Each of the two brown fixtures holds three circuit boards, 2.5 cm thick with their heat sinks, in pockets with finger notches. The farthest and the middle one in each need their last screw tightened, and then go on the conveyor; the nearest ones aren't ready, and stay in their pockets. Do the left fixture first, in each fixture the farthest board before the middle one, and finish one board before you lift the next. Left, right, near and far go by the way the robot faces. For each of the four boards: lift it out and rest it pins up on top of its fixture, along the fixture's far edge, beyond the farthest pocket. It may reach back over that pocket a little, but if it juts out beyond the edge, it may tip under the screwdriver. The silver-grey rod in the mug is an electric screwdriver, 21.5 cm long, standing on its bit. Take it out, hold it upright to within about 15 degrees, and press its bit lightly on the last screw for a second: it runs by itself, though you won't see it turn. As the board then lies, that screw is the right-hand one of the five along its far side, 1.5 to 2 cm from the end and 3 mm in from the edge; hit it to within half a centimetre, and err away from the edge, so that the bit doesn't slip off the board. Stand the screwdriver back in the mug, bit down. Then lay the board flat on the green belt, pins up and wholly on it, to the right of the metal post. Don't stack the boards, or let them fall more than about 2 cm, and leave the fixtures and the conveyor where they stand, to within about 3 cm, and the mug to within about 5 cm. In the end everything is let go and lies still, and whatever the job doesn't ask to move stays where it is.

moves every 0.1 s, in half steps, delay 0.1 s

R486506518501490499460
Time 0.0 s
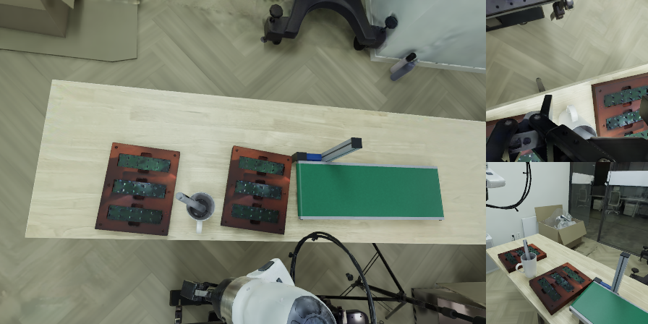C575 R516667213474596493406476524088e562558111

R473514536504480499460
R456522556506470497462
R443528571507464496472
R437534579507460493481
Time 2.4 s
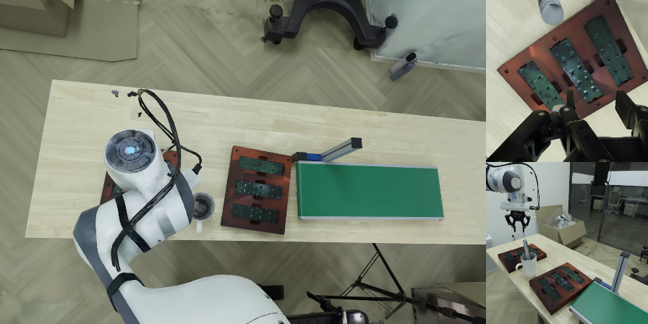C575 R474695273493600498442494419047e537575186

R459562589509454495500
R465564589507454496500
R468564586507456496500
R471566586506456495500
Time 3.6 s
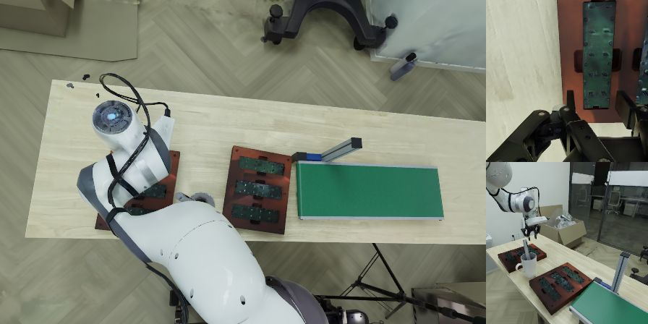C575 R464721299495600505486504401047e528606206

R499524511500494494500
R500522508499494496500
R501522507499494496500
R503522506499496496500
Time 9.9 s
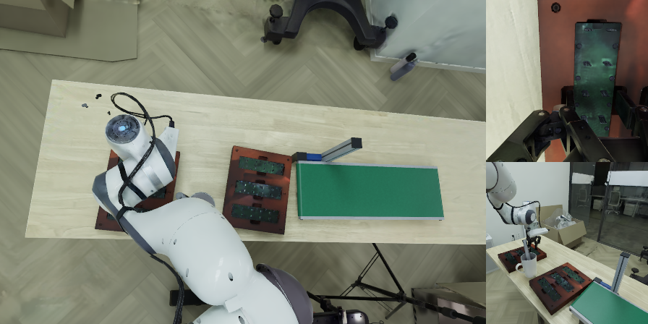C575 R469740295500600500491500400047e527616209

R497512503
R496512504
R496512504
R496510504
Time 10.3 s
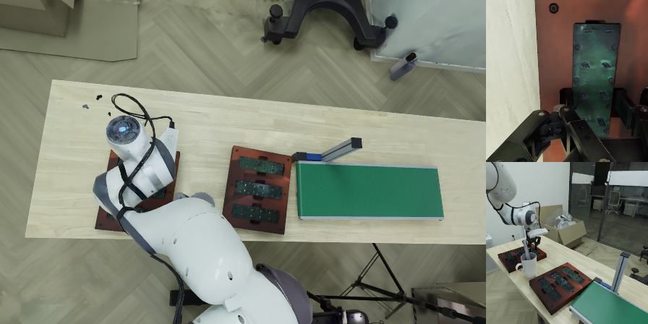C575 R469741295500600499491499400047e527616209

R497508506
R497508506
R497508506
R497508506
R497508506
R496506504
R497504503
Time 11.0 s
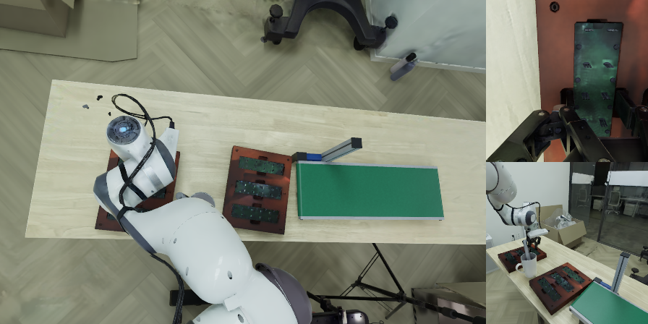C575 R468741295500600500490500400047e527617209

hold
hold
hold
hold
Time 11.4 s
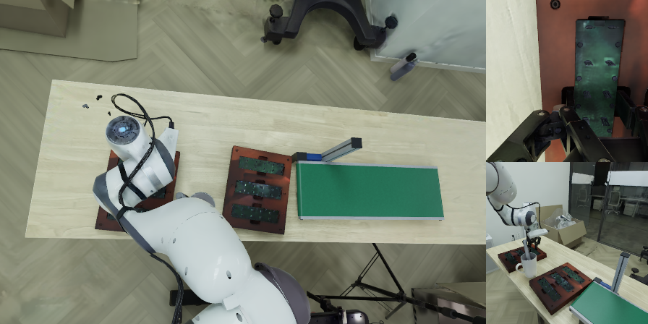C575 R468742295500600500490500401047e526618209

hold
hold
hold
hold
R503502500500500500460
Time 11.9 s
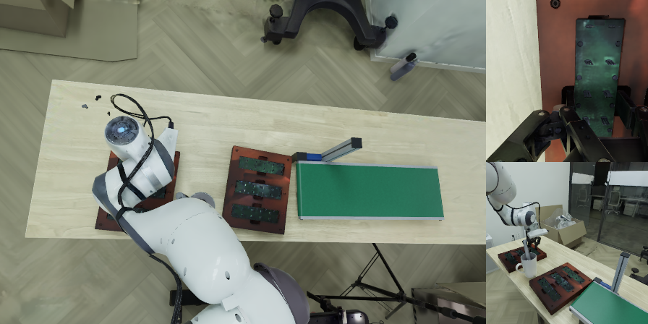C575 R468742295500600500490500401047e526618209

R503502500500500500460
R503500500500500500460
R503498500500500500461
R503500500500500500461
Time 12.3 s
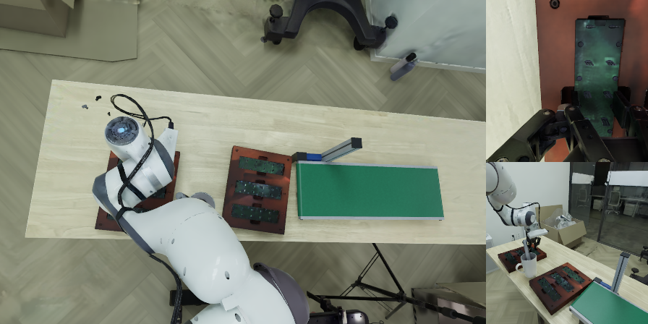C575 R468742295500600500490500401039e526618209

R503500500500500500461
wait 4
R503478500
R503456500
R503436500
R503414500
R504398496
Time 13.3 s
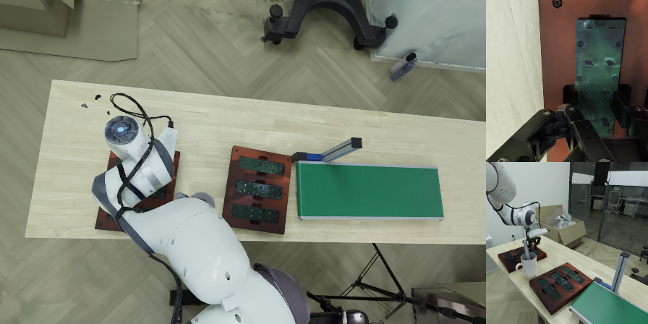C575 R467740296500600501490501401039e526616208

R506388495
R509398513
R511412530
R513438523
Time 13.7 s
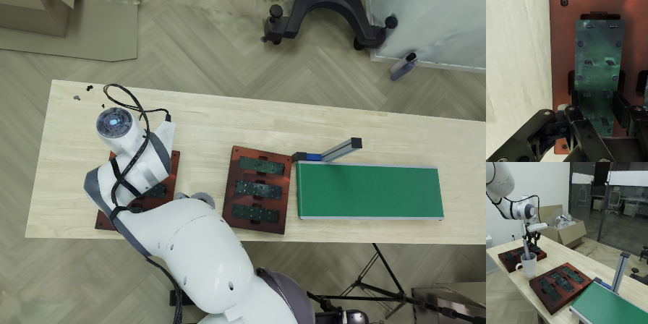C575 R467729299501600502490502401039e526613208

R512474522
R509498519
R506512519497496503490
R502516520497496503490
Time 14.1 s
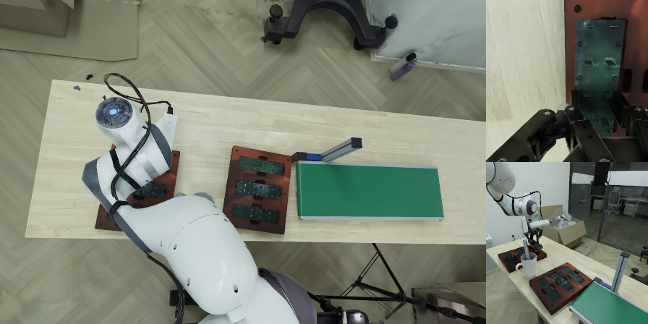C575 R468728301502600502488502401039e527613208

R502510520498496504490
R501504516498496504490
R499500511497496503490
R500500508
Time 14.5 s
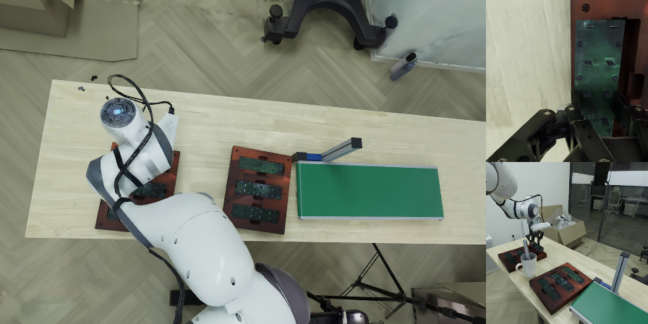C575 R469732303501600502489502401039e526618209

R501500507
R501498504
R500492503
R500486503
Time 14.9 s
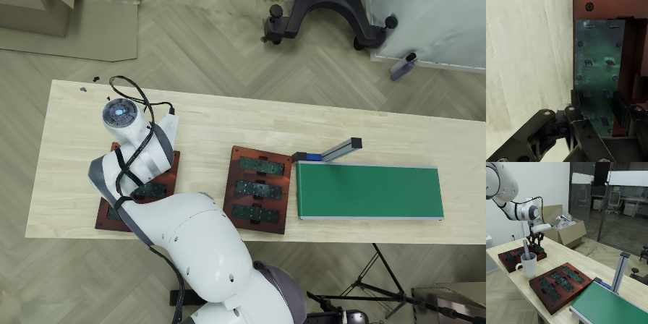C575 R469735304501600502489502401039e526620209

R500486503
R500486503
R500486500
R499490499
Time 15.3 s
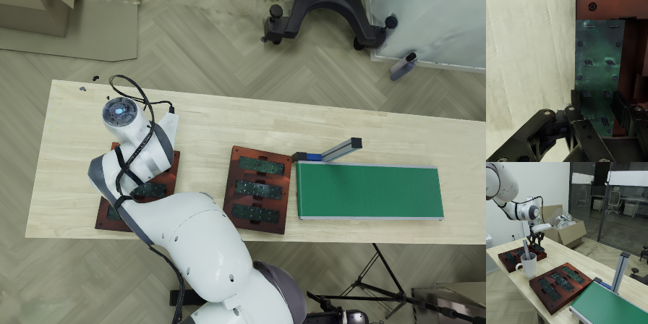C575 R469734304501600502490502401039e526621210

R500492497
R500496497
R503498497
hold
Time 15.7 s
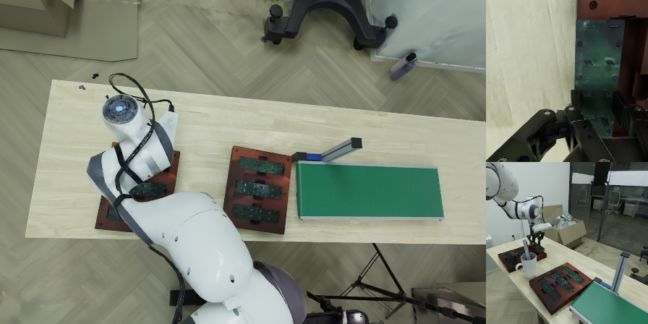C575 R468733304501600501490501400039e526621210

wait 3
R500498497
R499498496
R499498496
R499498496
R500500494
R500504492
R500506492
R502510490
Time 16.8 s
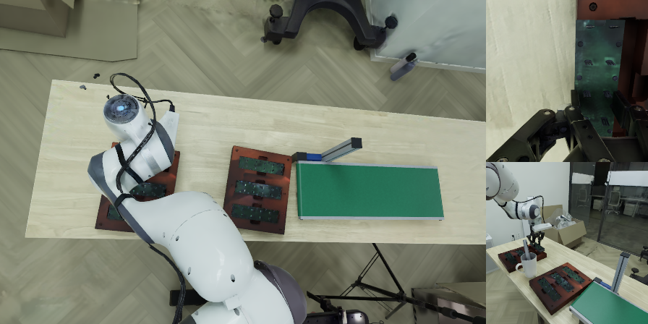C575 R469734304501600500490501400039e526621210

R502508493
R502508496
R499504499501500501531
R499502501501500501531
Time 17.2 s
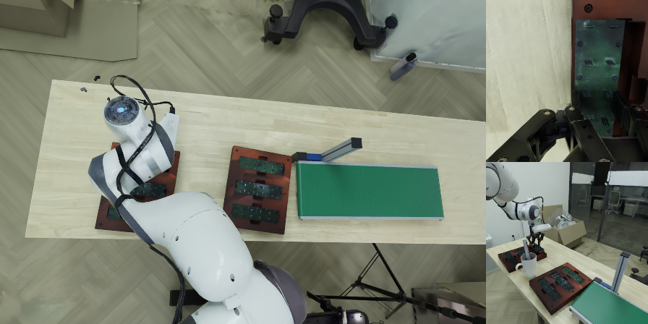C575 R469734303501600500490500400039e526621210

R499502501501500501531
R500502500501500501524
R500504500501500501515
R500506500501500501506
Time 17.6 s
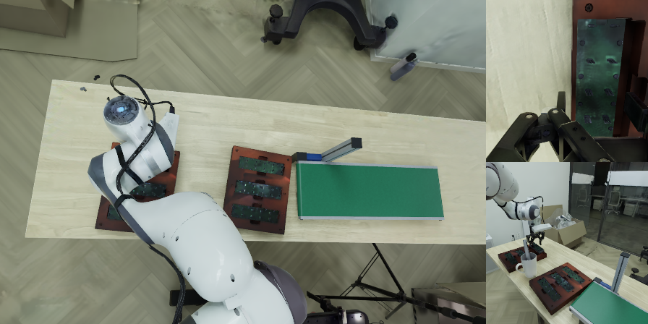C575 R469734303501600500490500400071e526620210

R500504500
hold
hold
hold
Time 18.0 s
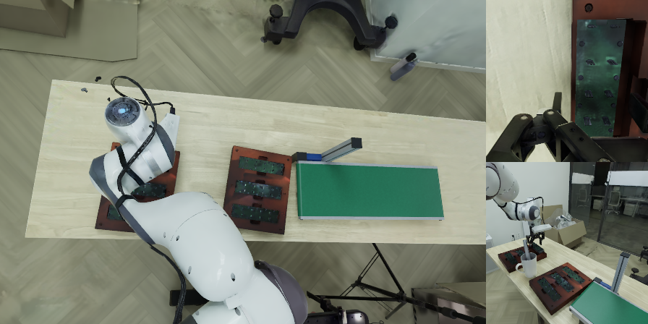C575 R469735303500600500490500400070e526620210

hold
hold
hold
R500472500
R500442500
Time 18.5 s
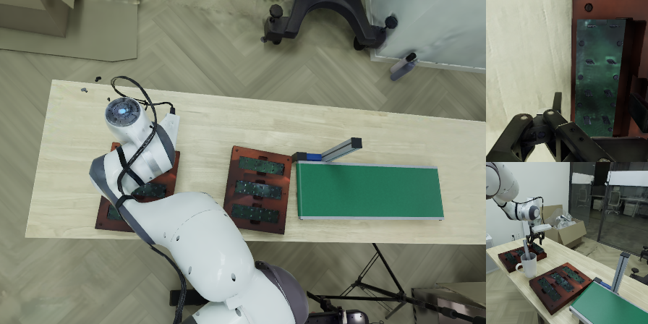C575 R469734303500600501490501400070e527618209

R506398492497500497500
R515364481496500493500
R535366449491500484500
R550382424488502478500
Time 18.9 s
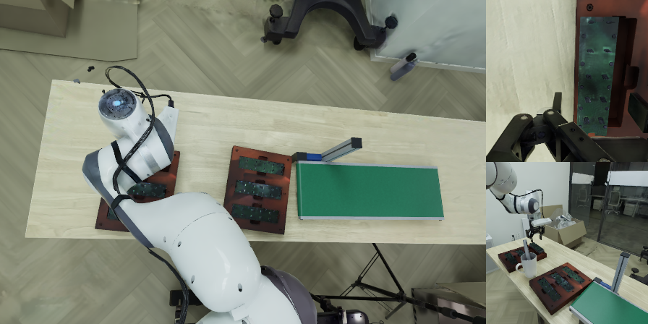C575 R469718304501600502491502400070e528610207

R561412409486502472500
R565436405487504471500
R554458426491504473500
R557462432494504473500
